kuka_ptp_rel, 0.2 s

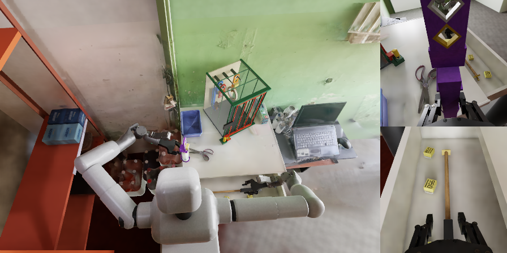R joints -26 90 -28 -78 52 -54 68, 179 -368 -43, -5 85 -52, 100 7 1, 42. L joints -110 41 132 -89 -83 -16 -61, 375 22 148, -27 -87 -42, -95 30 0, 30. Camera -133 -25 1241, 52 -1 -85, -5 -100 -1

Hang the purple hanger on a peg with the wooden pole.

R: PTP_REL {A1 -5.99, A2 -4.99, A3 10.92, A4 2.73, A5 -3.33, A6 3.57, A7 3.39}
R: GRIP(42.0)
L: GRIP(0.0)
